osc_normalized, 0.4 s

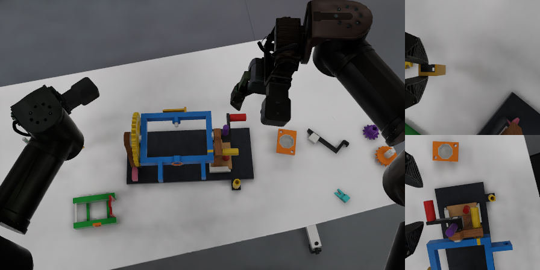R 531 -212 225, -2 16 -99, 25 96 15, 50. L 577 245 76, 2 1 -100, -86 -51 -2, 17. Camera 149 -28 1099, 36 -7 -93, -18 -98 0

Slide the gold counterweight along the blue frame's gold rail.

[0.050, 0.267, 0.149, 0.003, 0.022, -0.370, -0.09, -0.008, -0.051, 0.343, 0.040, -0.317, 0.119, 0.95]
